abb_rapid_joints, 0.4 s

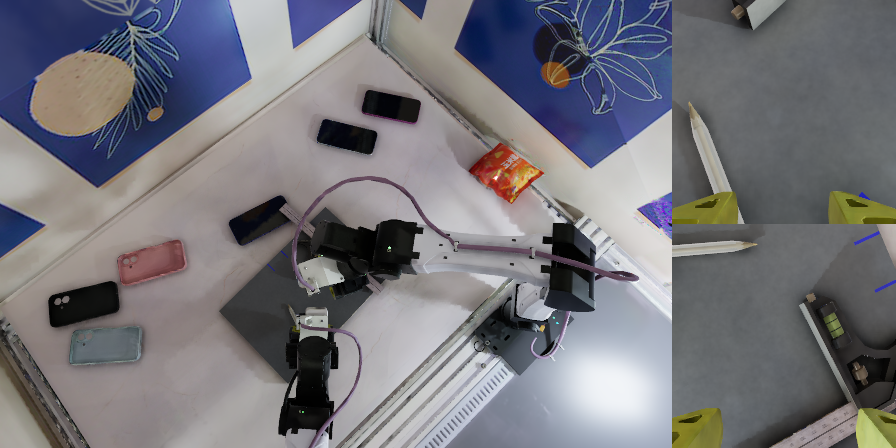R joints 37 101 80 -45 -6 -32, 325 -40 131, 26 34 -91, 93 -35 13, 49. L joints -45 88 35 6 -6 -1, 274 55 50, 55 -41 -73, -64 -77 -5, 34. Camera 195 58 999, 22 -20 -96, -66 -75 0
T_ROB_R: MoveAbsJ [37.0,100.6,80.0,-45.0,-6.0,-32.2], vmax, fine, tool0;
T_ROB_R: g_MoveTo 49.3;
T_ROB_L: MoveAbsJ [-44.9,87.6,34.6,6.5,-5.9,-1.0], vmax, fine, tool0;
T_ROB_L: g_MoveTo 34.0;

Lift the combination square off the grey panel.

T_ROB_R: MoveAbsJ [32.4,116.7,96.7,-55.2,-17.4,-53.0], vmax, fine, tool0;
T_ROB_R: g_MoveTo 49.7;
T_ROB_L: MoveAbsJ [-50.8,87.0,29.8,17.7,-25.0,-17.8], vmax, fine, tool0;
T_ROB_L: g_MoveTo 33.0;
